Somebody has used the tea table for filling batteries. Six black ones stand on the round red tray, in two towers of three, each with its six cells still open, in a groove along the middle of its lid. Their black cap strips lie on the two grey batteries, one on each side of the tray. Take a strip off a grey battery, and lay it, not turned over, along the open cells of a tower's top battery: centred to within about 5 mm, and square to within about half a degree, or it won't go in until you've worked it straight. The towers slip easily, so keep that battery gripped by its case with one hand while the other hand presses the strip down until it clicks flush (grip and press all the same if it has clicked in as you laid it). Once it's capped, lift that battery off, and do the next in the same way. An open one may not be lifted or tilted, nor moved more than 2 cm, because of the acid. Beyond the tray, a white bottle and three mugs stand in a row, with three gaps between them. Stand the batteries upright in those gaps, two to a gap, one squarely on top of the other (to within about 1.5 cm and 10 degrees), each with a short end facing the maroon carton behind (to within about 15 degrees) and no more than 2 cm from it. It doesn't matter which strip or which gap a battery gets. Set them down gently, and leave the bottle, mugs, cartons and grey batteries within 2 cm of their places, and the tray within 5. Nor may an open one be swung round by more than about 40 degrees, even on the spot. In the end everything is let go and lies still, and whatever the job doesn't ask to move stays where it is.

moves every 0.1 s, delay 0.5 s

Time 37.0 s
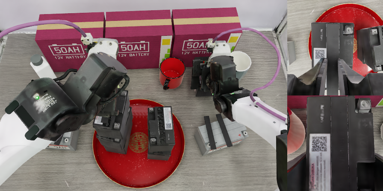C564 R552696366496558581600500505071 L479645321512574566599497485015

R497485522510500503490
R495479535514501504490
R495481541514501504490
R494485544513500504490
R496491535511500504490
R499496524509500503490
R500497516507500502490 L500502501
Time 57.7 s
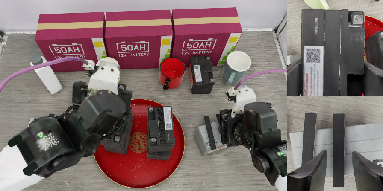C564 R560688318484571569598501521032 L478651319511559580598505482071

L505499502
L505499502
L505499502
R500503501499500500500 L505499502
R499505501497500499500 L505499502
R499510501495500499500 L505499502
R499512501494500499500 L505499502
R498510502495500499500 L504499503
R498509503496500499500 L504499503
R498505502 L504499503
R499505501 L505499502
R499505499 L505499502
R499505497 L505499502
R499505497497500499467 L504499503
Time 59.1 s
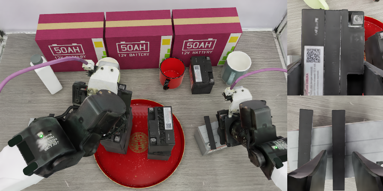C564 R560693318486576564598501521032 L478651319511559580598505482071

R500505497497500499467 L504499503
R500505497497499499478 L504498502
R500505496497499500485 L505498502
R500505496497499499485 L505499502
R499505496498499500485 L504499502
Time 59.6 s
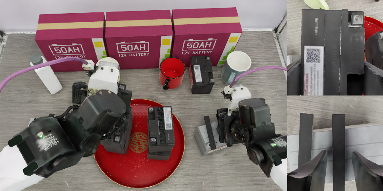C564 R560693319486575564598500521022 L478651319511559580598505482071

R499496496 L508491514504503494490
R500487496 L511483527507505491490
R493472496498500500490 L508473548512508487490
R485456497499501500490 L503465566516511485490
R466445501502503501490 L486472576516508488490
R451441503505506502490 L474480578515505492490
R441448501505510503490 L469493574513503493490
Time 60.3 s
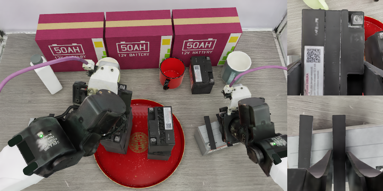C564 R560693319486576563598501521015 L479651320514559580598503481071

R438454500504514503490 L470501570511502492490
R439455503505517503490 L471507568510501491490
R439453505507518504490 L472508567512499491490
R446457506508518504490 L477510562514499491490
R453462505508517504490 L481510557517499492490
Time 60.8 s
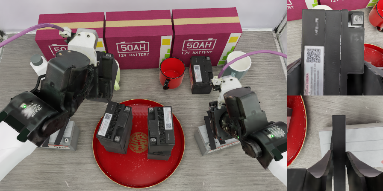C564 R542677316483579559597502525015 L463650346512552584599498487071

R467476505507515503490 L492511546517502492490
R478487505507513503490 L501512538518505492490
R491496506506510502490 L509518526514507493490
R498499507507508503490 L513524517510508494490
R500494508507506503490 L509519511508505496490
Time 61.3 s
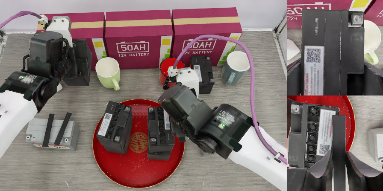C564 R517666315488578561599503516015 L445667363501557582600497501071

R500493508507505503490 L503513509507503497490
R499488508508503503490 L503495511509502497490
R499488508508503503490 L505481516512503496490
R499488508508502503490 L506471519515503496490
R499488508508503503490 L507469519515503495490
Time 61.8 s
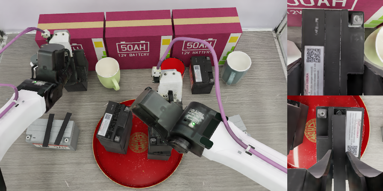C564 R512668315494579561600502507015 L441689366498561579600498504071

R499488508507502503490 L507470518514503495490
R500489508506502503490 L506473515513504495490
R501491505504501503490 L506474514512504496490
R501493501 L506474514512504496490
R501496499 L507474514512503496490
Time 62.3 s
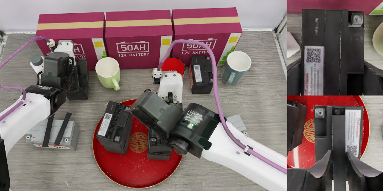C564 R512668315494577563600503506015 L440694365496563578600500505071

R500499498 L507474514512502496490
R499502498 L507474514512502496490
R499503498 L505474514512501497490
R499503498 L504474515512500497490
R499503499 L503475515512500498490
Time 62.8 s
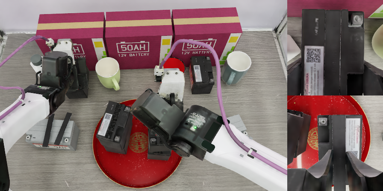C564 R512665317493573568600506505016 L440694365498563578600499504071

R499503499 L503477516512499498490
R499502499 L503481516511499498490
R499502499 L503484515510499498490
R499502498 L503485515510499498490
R499502499 L503485515510499498490
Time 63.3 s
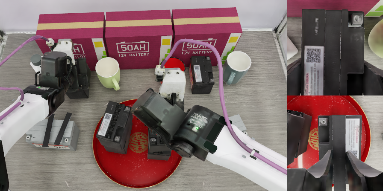C564 R512665317493573568600506505016 L441693365500562579600497502071

R499502499 L503485515510499498490
R500502499 L503484516510499498490
L503484516510500498490
L503484516510500498490
L504484516510500498490
L504484516510500498490
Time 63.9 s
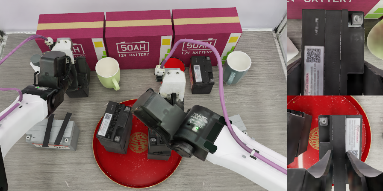C564 R511665316492574567600506505016 L441692365500561579600497502071

L504484516510500498490
R500500500 L500500500500500500490
hold
hold
L501497503
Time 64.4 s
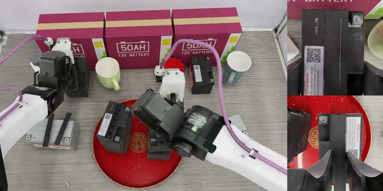C564 R511666316492574567600505505016 L441692365500561579600497502071

L502494506504500499490
L502492508505500499490
L502491508505500499490
L501491508505500499490
L501491519508500499490
L501490529510500499490
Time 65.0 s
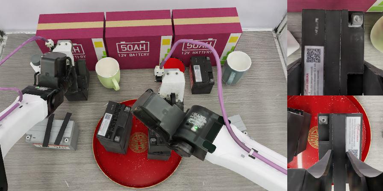C564 R511666316493574567600505505016 L441694363499565576600498502071

L501494533509500499490
L500497537508500499490
L500495535508500499490
L499489532509500499490
R500500501500501500490 L500481530511500499490
R500501503500502500490 L501477530512500499490
R500501503 L502481530511500499490
R500501502 L502485530510500499490
R499504502499502499490 L502491528509500499490
